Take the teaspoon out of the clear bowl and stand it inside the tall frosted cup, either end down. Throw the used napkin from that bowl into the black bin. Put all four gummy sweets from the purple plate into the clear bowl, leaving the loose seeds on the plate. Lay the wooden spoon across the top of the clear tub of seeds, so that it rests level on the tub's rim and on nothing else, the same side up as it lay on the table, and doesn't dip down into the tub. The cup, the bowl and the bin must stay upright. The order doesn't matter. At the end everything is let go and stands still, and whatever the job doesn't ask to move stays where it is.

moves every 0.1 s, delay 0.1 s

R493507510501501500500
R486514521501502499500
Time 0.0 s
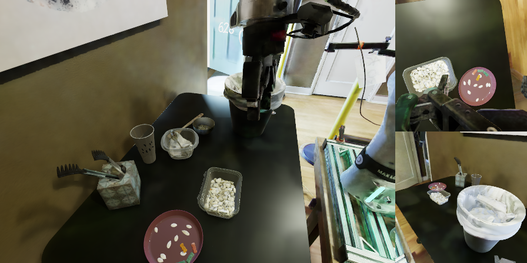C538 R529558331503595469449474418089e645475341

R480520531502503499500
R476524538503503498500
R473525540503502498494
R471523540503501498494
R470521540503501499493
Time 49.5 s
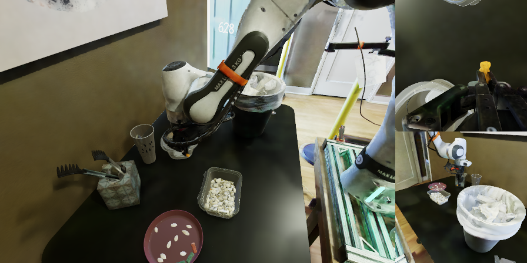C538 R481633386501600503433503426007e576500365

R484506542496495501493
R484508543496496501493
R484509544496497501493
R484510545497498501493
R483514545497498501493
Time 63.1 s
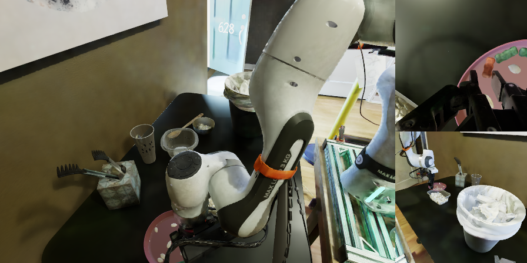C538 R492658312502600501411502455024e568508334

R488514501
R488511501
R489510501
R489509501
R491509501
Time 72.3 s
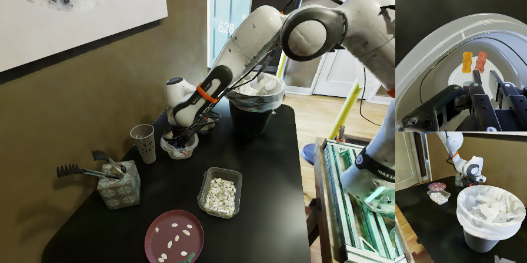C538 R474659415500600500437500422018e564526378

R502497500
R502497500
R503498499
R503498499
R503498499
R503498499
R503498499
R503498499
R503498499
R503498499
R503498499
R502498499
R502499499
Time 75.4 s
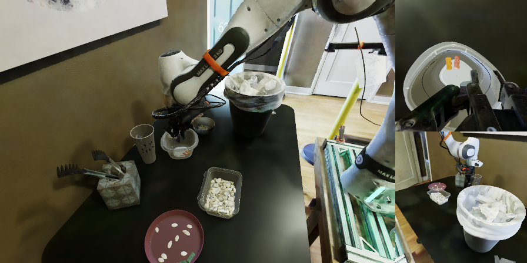C538 R476631400500600499428500430023e573505369

R503494456501510500500
R501495457502510501500
R500495457502510501500
R500497457502510502506
R499498457502510502506
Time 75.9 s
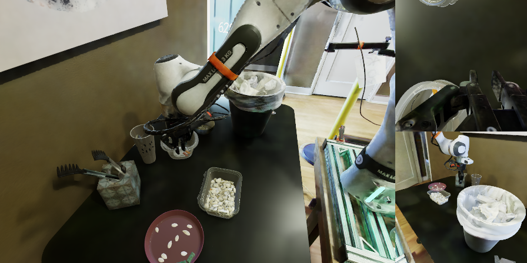C538 R477629381502600499420501440025e575500362

R499499457502510502506
R498499458501510502500
R498500457501510502509
R497501458501510502507
R497502457502510502500
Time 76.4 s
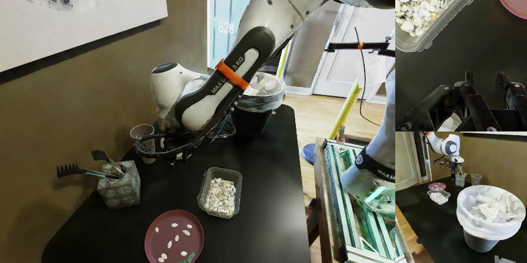C538 R478629365502600499414501449035e576498355

R496502457502510502500
R496503457502510502500
R495503457501510502500
R495504457501510502500
R495505457501511502500
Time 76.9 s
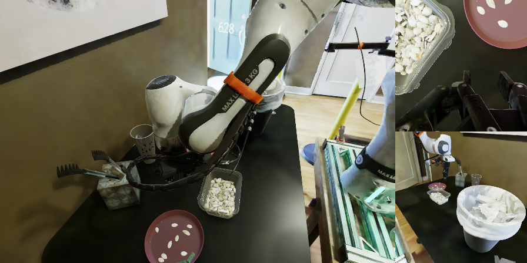C538 R480631345503600500408502462040e576497347

R494506457501508502500
R494507456501505503500
R493509456501503503500
R493512456501502502500
R492514456
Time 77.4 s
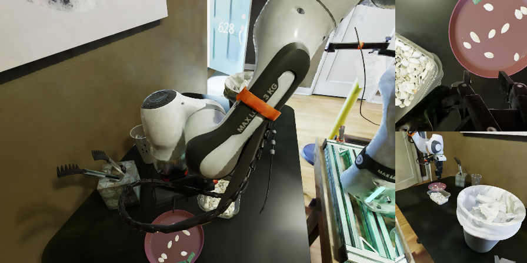C538 R481631327502600500405502470040e576498340

R490516456
R488518455
R486519455
R484516468
R483517471
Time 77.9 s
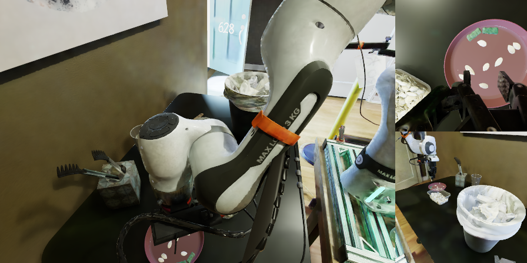C538 R484635311503600500405503470040e575499334

R483518474
R483518475
R483516479
R484518485
R484519490
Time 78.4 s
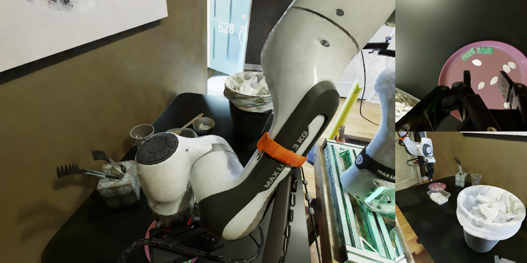C538 R484639302503600500404503471040e573502330

R484520493
R484519494
R484518493
R484517493
R484517493
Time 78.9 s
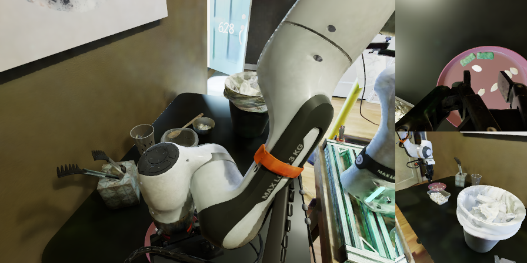C538 R484643301503600500404503471040e571505329

R484516493
R484513493
R485511494
R485508494500499503500
R485507495500499503500
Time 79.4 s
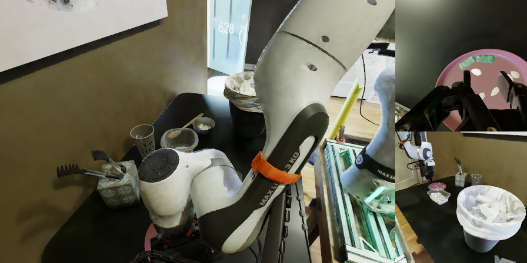C538 R484646301503600500404503471040e570507328

R485507495
R486507495
R488507496
R491506497
R495504499
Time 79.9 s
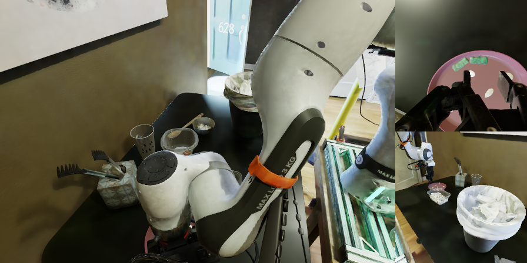C538 R481647299501600500404501471040e569508328

R497501501
R499499503
R500497503
R501497503
R502498502
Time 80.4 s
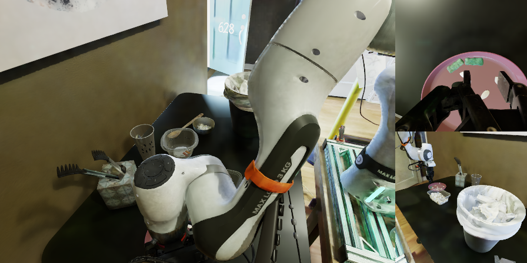C538 R480648299500600500404500470040e568510327

R503498501
R503498501
R503498501
R503498501
R503498501
R503510501
R504520501
R504525501
R502529500
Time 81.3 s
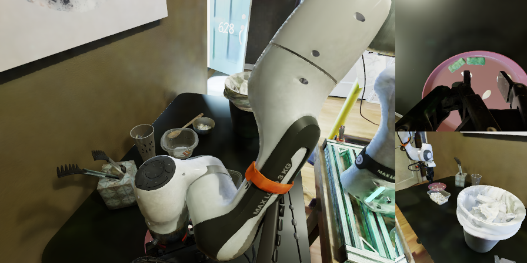C538 R480650300501600500405501470040e568510327

R500529499
R498523499
R496520499
R495516498
R494515498
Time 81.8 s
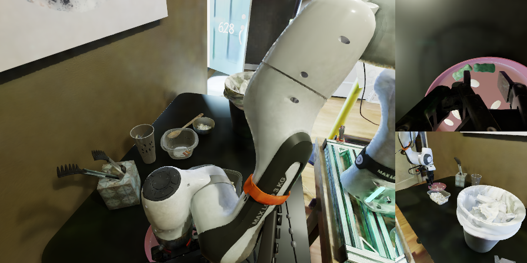C538 R482657300501600501405501470040e566514326

R493515498
R493516498
R493517498
R493515497
R493512497
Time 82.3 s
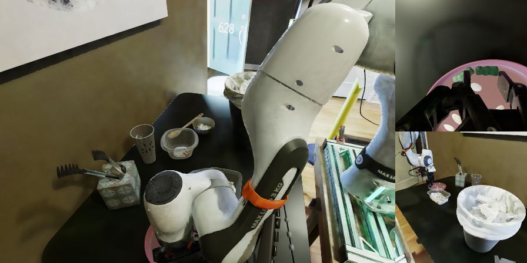C538 R483660300501600501405501470040e565516326

R492509497
R492507497
R493507498
R494506498
R496505499
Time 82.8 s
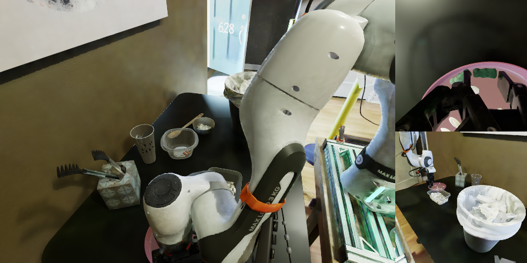C538 R481662300501600500405501470040e564517326

R498503499
hold
hold
hold
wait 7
R501501500500501500461
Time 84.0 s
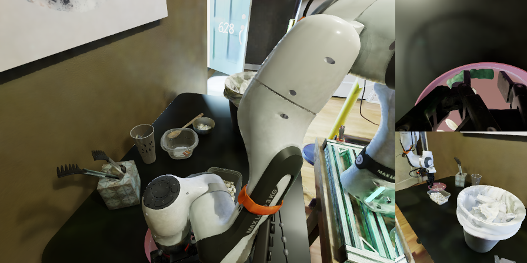C538 R480662300500600500405500470040e563518326

R501501500500501500461
R501501500500501500464
R502502499500500499474
R502502499500500499474
R502502499500500499474
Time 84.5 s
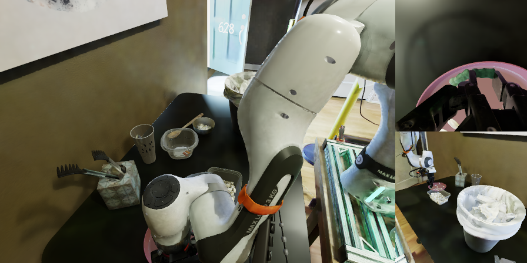C538 R480662300500600500404500471026e564518326

R502502499
R502502500
R502502500
R502502500
R502502500
R502502500
R502502500
R502502500
R502502500
R502502500
R502502500
R502502500
R502502500
R502502500
R502502500
R502502500
R502502500
R505492501
R507483501
R508467508
R509450515
R507447528
R506448540
R506456548
R506464552
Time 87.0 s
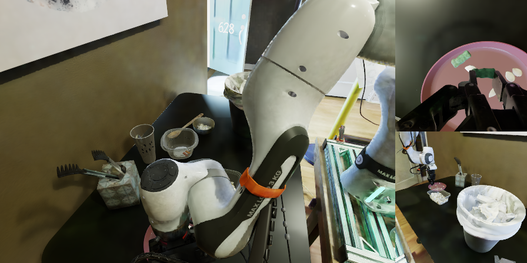C538 R479653305499600502404500472026e566512328

R506469552
R506472550499497499490
R505472548499497499490
R505472547499497499490
R505472547498495499490
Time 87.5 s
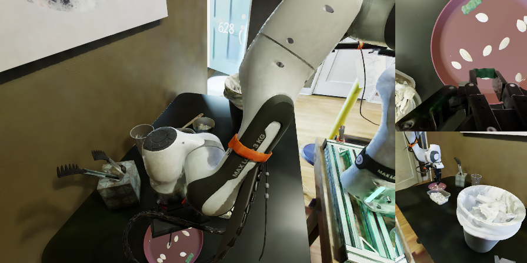C538 R478648324499600502404500473026e568508336

R505473547498493499490
R505473548498488499490
R505474548498484499490
R504474547498481498490
R504475546498479498490
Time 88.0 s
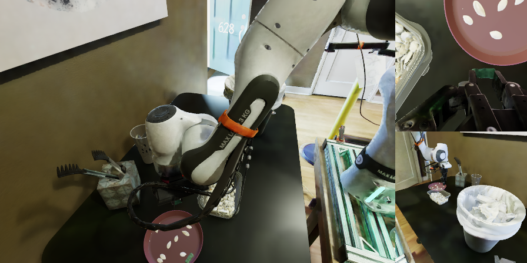C538 R476645341499600502407500463026e568506343

R503475545498478499490
R501475545499477499490
R499475546499477499490
R498476547500477499490
R497476549500477500490
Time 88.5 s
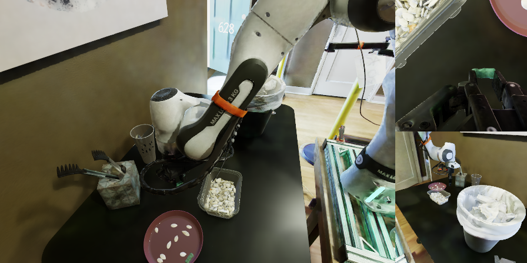C538 R476642358500600501418500443026e569505351

R497477550500477500490
R497478550500480499490
R496479550500483499490
R495481550500488499490
R494483550500492500490
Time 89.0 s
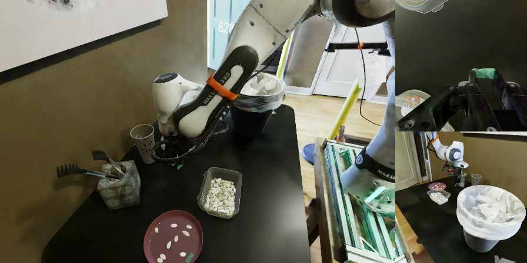C538 R475639375500600500431500427026e570505359

R493486550501494500490
R493487551501495499490
R492488551500495499490
R492488553500496499490
R492489554500496499490
